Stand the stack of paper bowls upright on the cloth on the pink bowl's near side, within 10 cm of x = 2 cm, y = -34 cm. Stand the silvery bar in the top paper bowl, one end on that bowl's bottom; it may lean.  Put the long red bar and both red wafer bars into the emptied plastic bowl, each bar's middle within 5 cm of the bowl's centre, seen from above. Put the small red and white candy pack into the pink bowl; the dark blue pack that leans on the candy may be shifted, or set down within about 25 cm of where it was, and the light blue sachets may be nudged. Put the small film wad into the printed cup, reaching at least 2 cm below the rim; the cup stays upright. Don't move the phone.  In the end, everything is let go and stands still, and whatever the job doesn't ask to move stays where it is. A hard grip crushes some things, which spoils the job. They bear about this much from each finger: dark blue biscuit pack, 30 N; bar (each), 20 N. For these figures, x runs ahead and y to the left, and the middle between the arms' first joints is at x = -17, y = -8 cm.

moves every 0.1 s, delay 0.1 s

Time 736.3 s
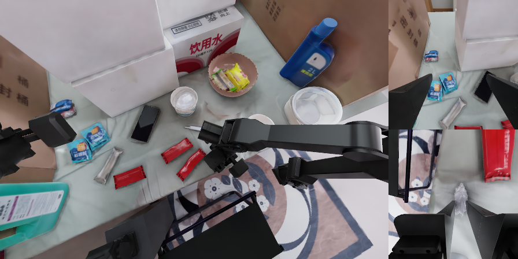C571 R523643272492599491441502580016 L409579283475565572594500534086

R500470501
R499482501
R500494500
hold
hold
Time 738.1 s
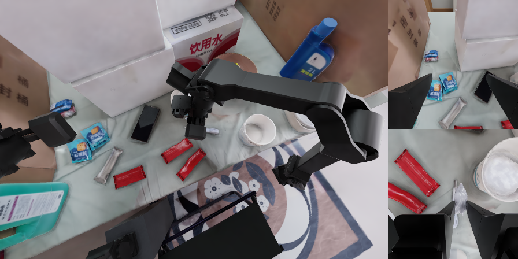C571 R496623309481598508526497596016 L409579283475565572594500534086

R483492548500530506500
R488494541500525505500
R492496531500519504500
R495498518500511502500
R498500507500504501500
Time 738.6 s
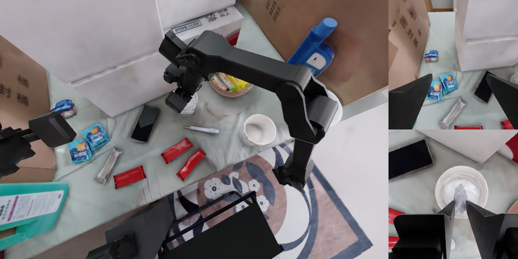C571 R491621328479596516561500579016 L409579283475565572594500534086

hold
hold
hold
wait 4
R499504501
R497510502
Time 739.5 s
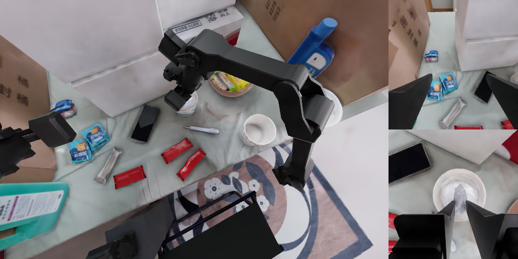C571 R490621328478596517562500579016 L409579283475565572594500534086

R497514503
R497514503
R498514502
R498515501
R499514501
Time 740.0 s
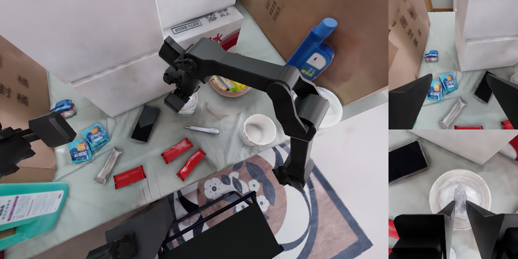C571 R489628329478596517562500579016 L409579283475565572594500534086

R499515501
R499514501
R499514501
R500511500
R500508500
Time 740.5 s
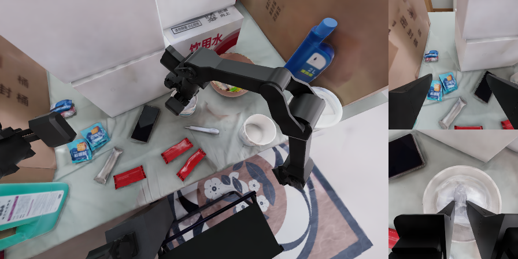C571 R489634330478596517562500579016 L409579283475565572594500534086

R499503500499500500519
R500502500499500499519
R501501500500500500512
hold
hold
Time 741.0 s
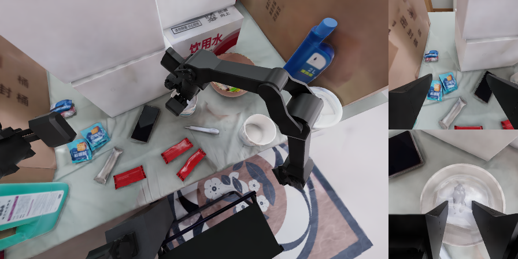C571 R489635330479596516561500579036 L409579283475565572594500534086

hold
hold
R500486500
R499472500
R499455500502500502527
R499447500503500503527
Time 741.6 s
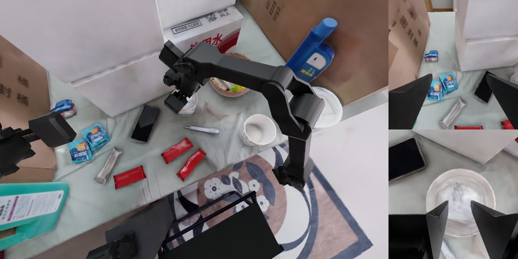C571 R488625330478596517562500579047 L409579283475565572594500534086

R500450500503500504539
R500457500503500504520
R500477499501500502512
R500493500
hold
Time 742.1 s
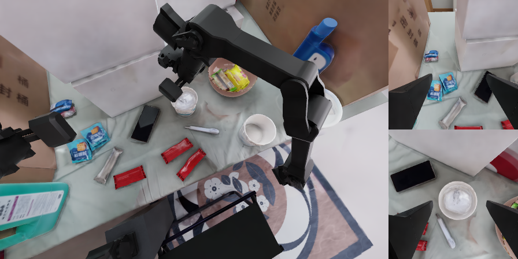C571 R488608330473594520561500579086 L409579283475565572594500534086

R500502500
hold
hold
R499502498500498500500
R496506491500493499500
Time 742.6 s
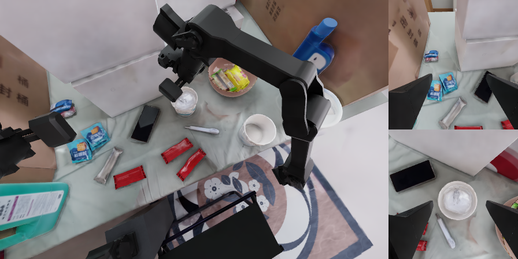C571 R488609330474594520561500579086 L409579283475565572594500534086

R491511481500486499500
R487516471499479499500
R485520464499473499500
R486522458499469499500
R488524452499466499500
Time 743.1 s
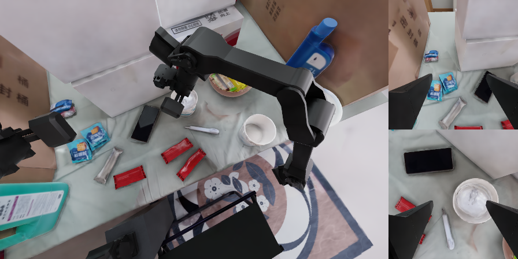C571 R482617316470595507528501596086 L409579283475565572594500534086

R491525449499465500500
R494525448499465502500
R498524449499466503500
R501522452500468503500
R503519458500471504500
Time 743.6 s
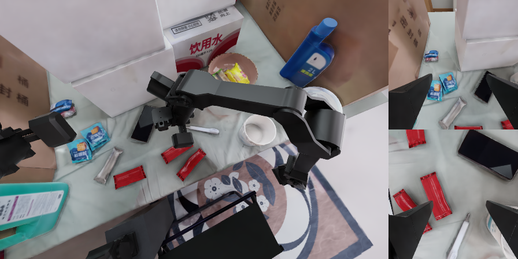C571 R480629290469594486469504595086 L409579283475565572594500534086

R504515464499476504500
R504511473499482503500
R502506484500490502500
R501502493500496501500
hold
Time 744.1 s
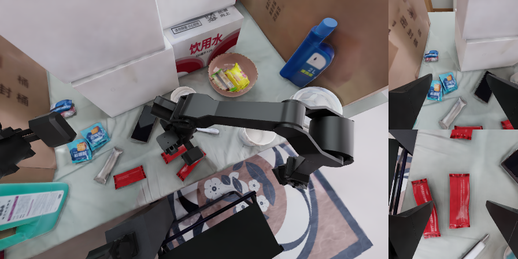C571 R481634279469592477445503583086 L409579283475565572594500534086

hold
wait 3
R499505501500500500495
R500510501500500500495
R500514500500500500495
R500513500500500500495
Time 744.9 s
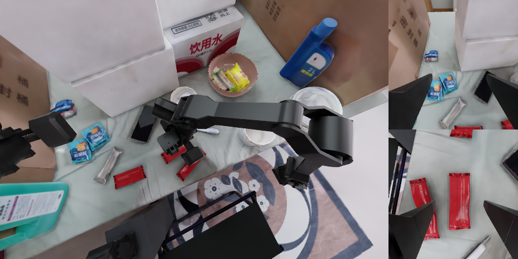C571 R481637279469592477445502583079 L409579283475565572594500534086

R500514500500500500495
R501514500500501500495
R500514500500501500495
R499513500500500499495
R499512500
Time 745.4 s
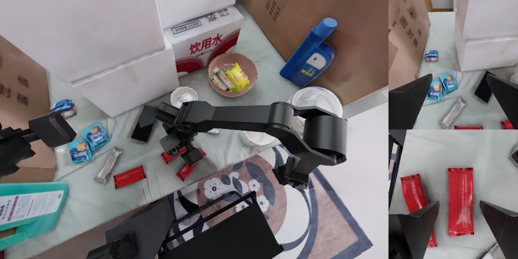C571 R481644279469592477446503584065 L409579283475565572594500534086

R498511500
R498509499
R499507499
R500503500500500500495
R500501500500500500495
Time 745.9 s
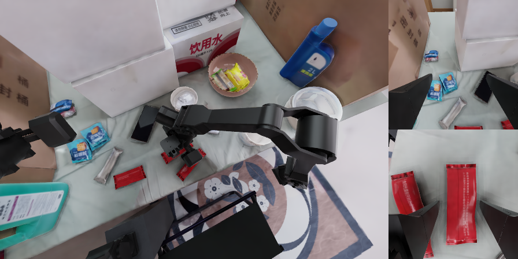C571 R481647279469592477445503584065 L409579283475565572594500534086

R500501500500500500495
R500501500500500500495
R500500500500500500495
R500500500500500500495
R500500500500500500495
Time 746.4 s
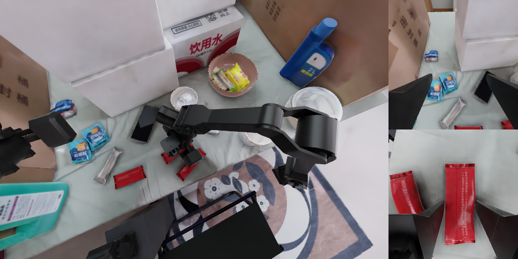C571 R481647279469592477445503584053 L409579283475565572594500534086

R500500500500500500495
R500500499500500500495
R500500500500500500495
R500500499500500500495
R500488500500500500508
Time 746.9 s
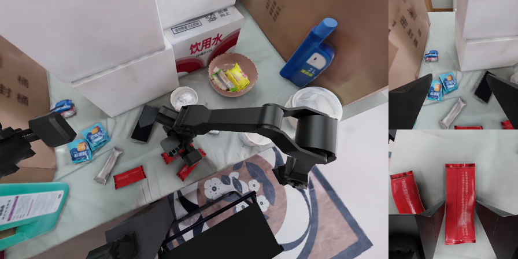C571 R481647279469592477445503584047 L409579283475565572594500534086

R501476500
R506462499
R514456497
R518452496
R519452495
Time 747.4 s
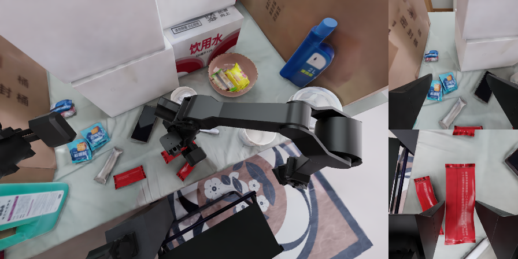C571 R485630278470592477446503584047 L409579283475565572594500534086

R516458496
R514465496
R507481499
R503493499
hold
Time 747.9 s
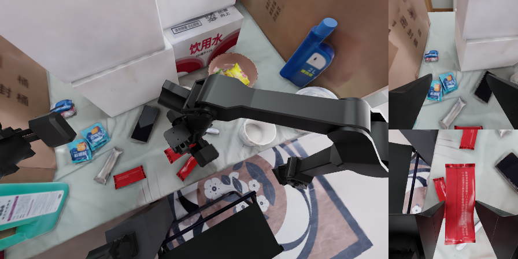C571 R490616276469592477446503584047 L409579283475565572594500534086

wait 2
R500500503500501500500
R504500511500505500500
R509500522500510499500
R515501532499515497500
R521502541499520496500
R528501549499524495500
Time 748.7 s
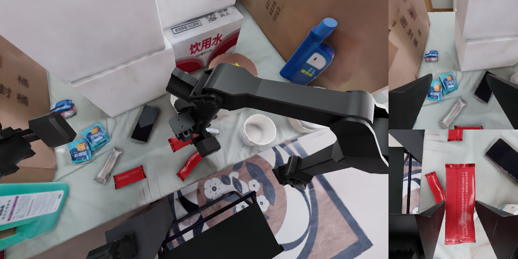C571 R496616288468593482463505593047 L409579283475565572594500534086

R536501554499528495500
R544502557498531494500
R552502558497534494500
R561502556497537494500
R568501552497539494500
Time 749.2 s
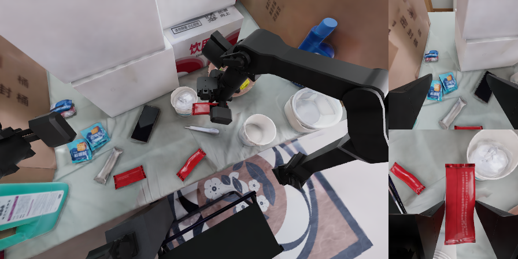C571 R520617316472596496518509598047 L409579283475565572594500534086

R576501546496540494500
R580501539496541494500
R584502530496542494500
R586502521495542495500
R586501511495541496500
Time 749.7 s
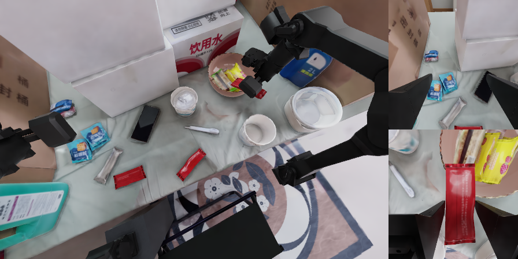C571 R560617333484598506579510561047 L409579283475565572594500534086

R584500503495540496500
R580500494496539496500
R575500487496538496500
R569500482496536497500
R561500478495533497500
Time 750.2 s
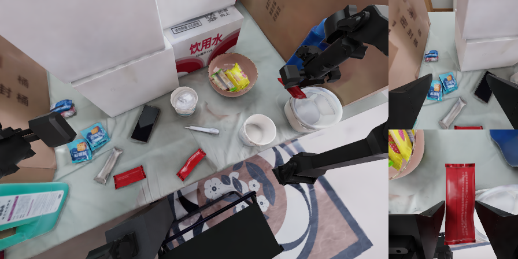C571 R599617329494600506600506497047 L409579283475565572594500534086

R553500476496530498500
R544500476497526498500
R536500477497523498500
R527500481497518499500
R520500485498513500500
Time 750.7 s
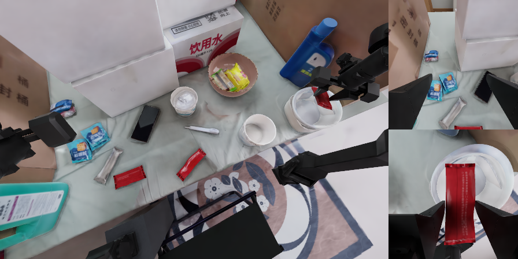C571 R620617318499600501589501455047 L409579283475565572594500534086

R511500491500507500500
R504500496
hold
hold
hold
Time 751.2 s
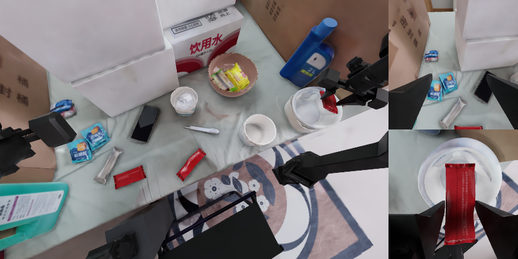C571 R622617316499600500586501450047 L409579283475565572594500534086

hold
R501506500
R500512500
R500515500
R500515499
R500515499
R500515499
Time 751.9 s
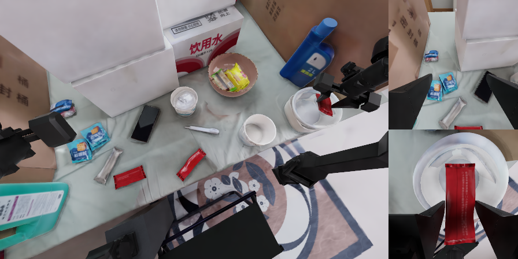C571 R622623315499600501586501450047 L409579283475565572594500534086

R500515499
R500515500
R500515500
R500515499499501500500
R500515499
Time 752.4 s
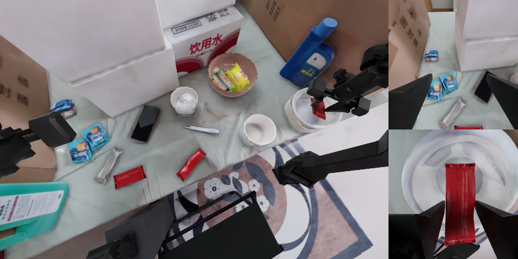C571 R622630315499600501586501449047 L409579283475565572594500534086

R500515499
R500515500
R500514500
R500511499
R500508499
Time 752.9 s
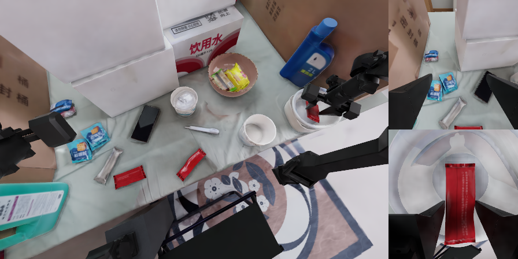C571 R622637315499600500586501449047 L409579283475565572594500534086

R500504500500500500516
R500502500500500500516
R499501499500499500509
hold
hold
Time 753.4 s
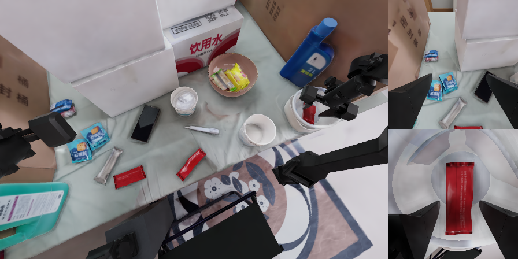C571 R622638315499600500586501449063 L409579283475565572594500534086

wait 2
R500488500
R500476500
R497462495500500500508
R493456487499500500508
R491452484500500500514
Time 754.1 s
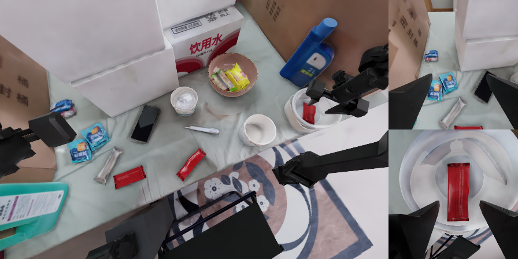C571 R621625313499600500586501449072 L409579283475565572594500534086

R489453482500500500508
R491459485501500500512
R492466487500500500506
R496482493500500500505
R499494497
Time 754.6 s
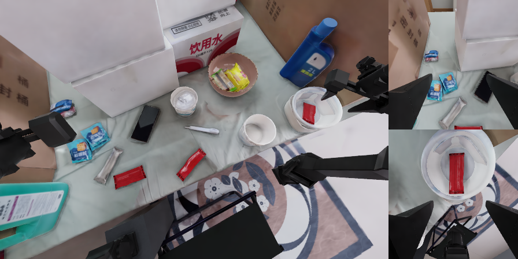C571 R617606306500600500586500449085 L409579283475565572594500534086

R499500500
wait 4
R499500502
R497500507501497500500
R492501515501493500500
R487501523502489500500
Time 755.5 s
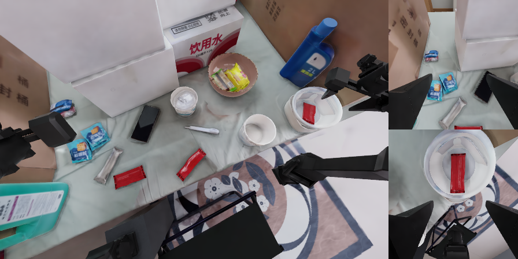C571 R616607309500600501588500452085 L409579283475565572594500534086

R481502530503486500500
R474502536504483500500
R467503540504480500500
R458503543505477500500
R448504544506475500500
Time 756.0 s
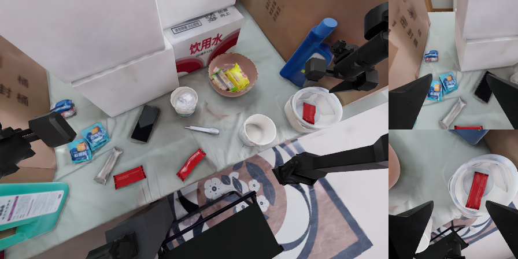C571 R602608327499600507598502482085 L409579283475565572594500534086

R437506542506473501500
R426506540506471502500
R416508534506469502500
R406509526506468502500
R398510516506468503500
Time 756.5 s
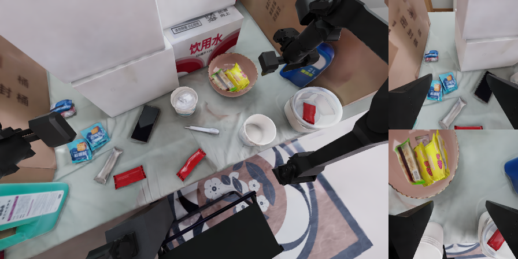C571 R565612346490598515594504533085 L409579283475565572594500534086

R391511504506467504500
R386512491506466504500
R385513477506466504500
R386513462506467505500
R390514448505467506500
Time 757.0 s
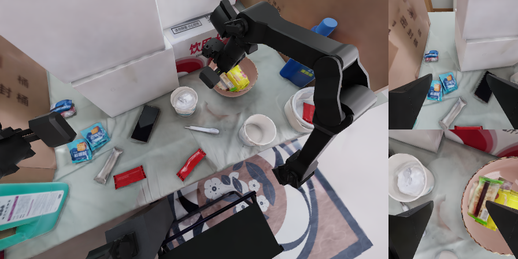C571 R508619341474595515560504580085 L409579283475565572594500534086

R396515437504468506500
R403515426503469506500
R414515419503470506500
R425515414503471506500
R436515412502473505500
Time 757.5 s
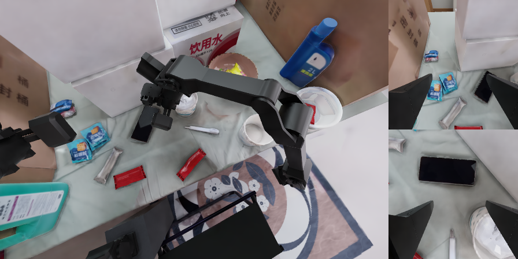C571 R461627305459591502509502600085 L409579283475565572594500534086

R447513412502476505500
R458511416501478505500
R469511424501481504500
R478510435501484503500
R484507447500488503500
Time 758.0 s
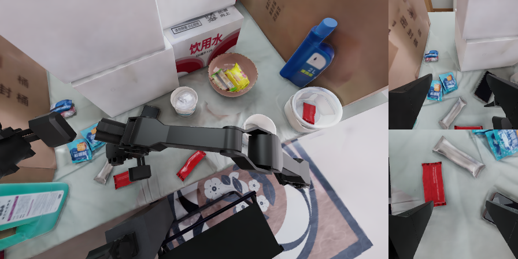C571 R441634265455588488473499596085 L409579283475565572594500534086

R489506461500491502500
R494504477500495501500
R498501491
hold
hold
